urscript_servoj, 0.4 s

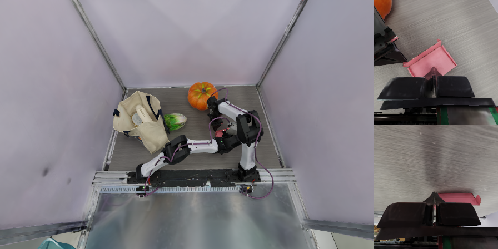R joints 23 114 83 -55 1 13, 322 -163 34, 6 1 -100, 19 -98 0, 2. L joints -75 139 108 -14 -43 -34, 250 -237 44, 78 -33 -53, -39 -92 0, 0. Camera -170 16 951, 50 2 -87, -1 -100 -3
servoj([0.4050, 1.9965, 1.4547, -0.9665, 0.0208, 0.2189]) # right
rq_move(250) # right
servoj([-1.3011, 2.4191, 1.8773, -0.2390, -0.7438, -0.5855]) # left
rq_move(255) # left

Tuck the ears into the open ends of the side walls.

servoj([0.4078, 1.9950, 1.4497, -0.9622, 0.0206, 0.2290]) # right
rq_move(224) # right
servoj([-1.3045, 2.4228, 1.8918, -0.2665, -0.7350, -0.5808]) # left
